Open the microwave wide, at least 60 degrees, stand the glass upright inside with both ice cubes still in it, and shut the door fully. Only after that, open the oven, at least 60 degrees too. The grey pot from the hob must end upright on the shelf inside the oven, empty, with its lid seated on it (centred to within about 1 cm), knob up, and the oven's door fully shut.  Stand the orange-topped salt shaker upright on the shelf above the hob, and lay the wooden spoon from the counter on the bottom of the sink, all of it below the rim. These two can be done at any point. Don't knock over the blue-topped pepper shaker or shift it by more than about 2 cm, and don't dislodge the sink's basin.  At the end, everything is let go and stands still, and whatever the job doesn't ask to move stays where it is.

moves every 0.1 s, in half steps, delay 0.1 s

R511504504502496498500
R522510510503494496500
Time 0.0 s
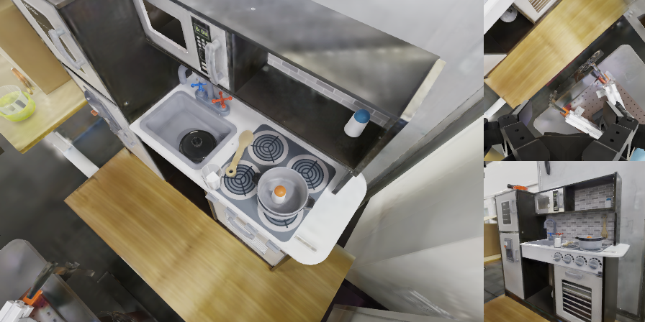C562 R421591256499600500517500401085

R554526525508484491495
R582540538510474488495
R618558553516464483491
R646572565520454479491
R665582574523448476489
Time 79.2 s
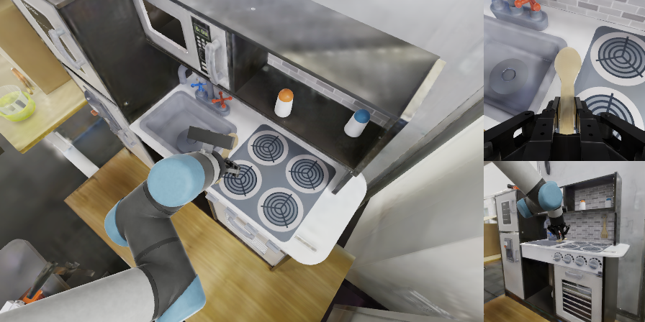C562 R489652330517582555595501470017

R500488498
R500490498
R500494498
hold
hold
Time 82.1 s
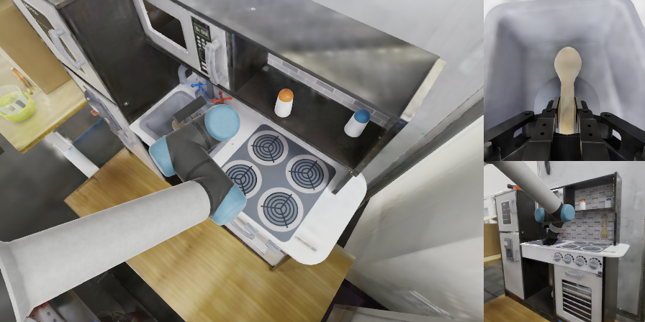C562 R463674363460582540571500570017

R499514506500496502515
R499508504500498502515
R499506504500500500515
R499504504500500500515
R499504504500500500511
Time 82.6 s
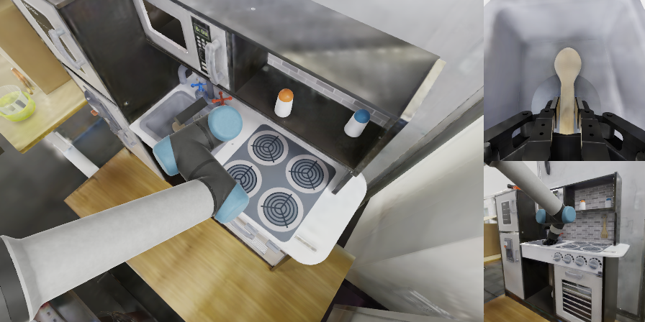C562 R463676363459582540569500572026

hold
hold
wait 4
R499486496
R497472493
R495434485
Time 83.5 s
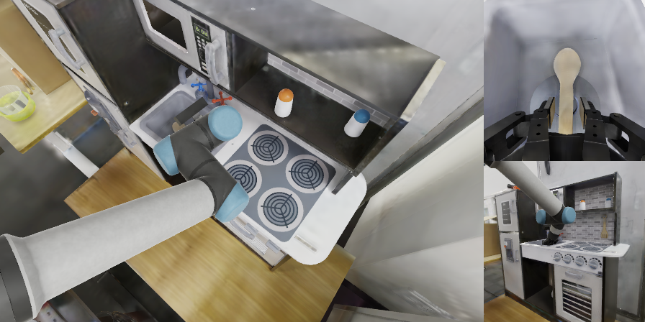C562 R463676364459582539569500572031

R492396476
R486362444502514500526
R481340417502528500526
R479340398502540500540
R477346388500546500540
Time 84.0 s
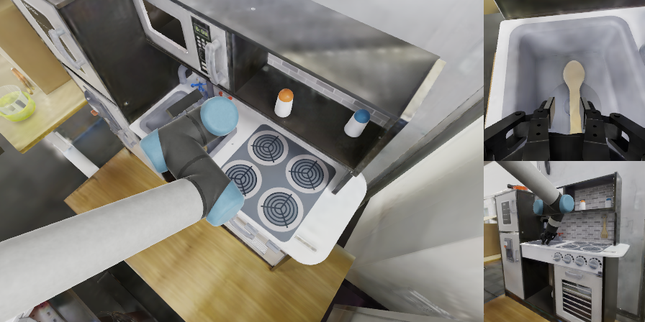C562 R461662358460582541573501569036

R480376402500540500540
R483404419500534500528
R488436445500522498518
R494460466500514498514
R498478479500508498506
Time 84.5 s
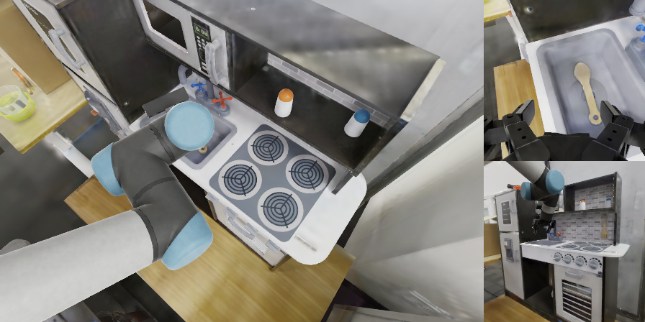C562 R458645346469582548584501554081

R500488488
R502492492
R502494492
R503496494
R503496496
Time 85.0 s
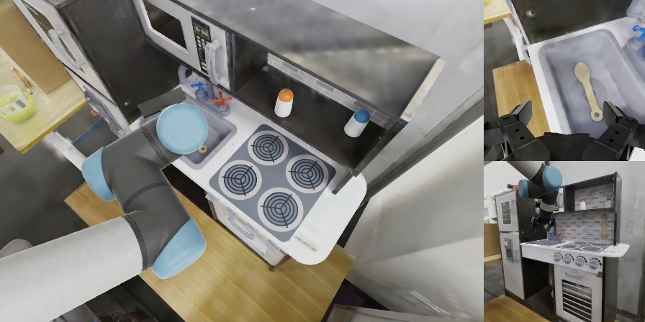C562 R458643344470582549586500552085

hold
hold
hold
hold
hold
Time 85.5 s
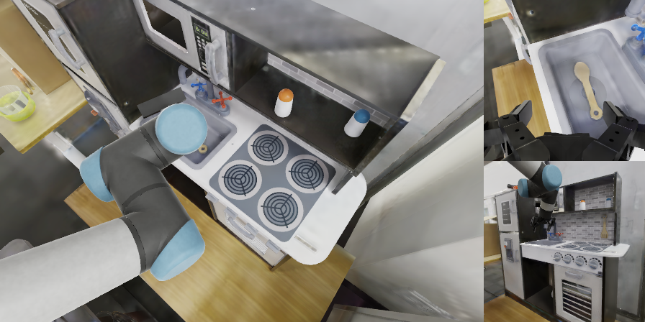C562 R458642343471582549586500551085

hold
hold
hold
hold
hold
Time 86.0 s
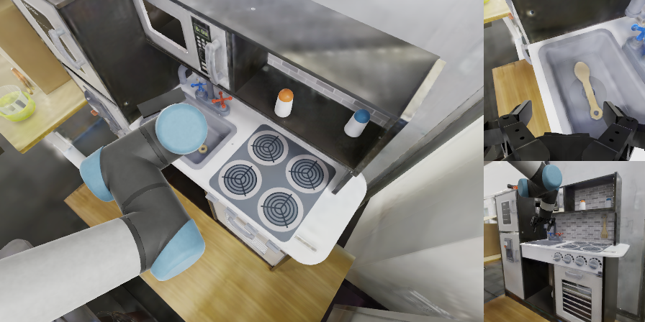C562 R458642343471582549586500551085

hold
hold
hold
hold
hold
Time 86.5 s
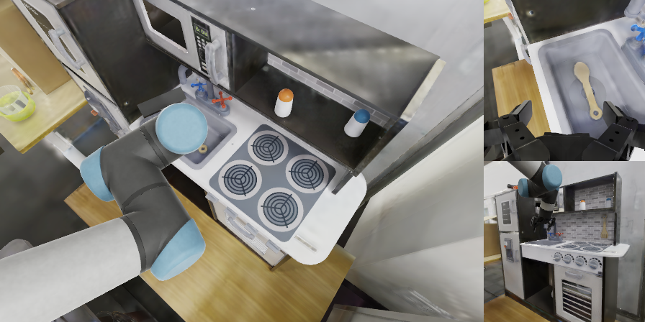C562 R458642344471582549586500551085

done
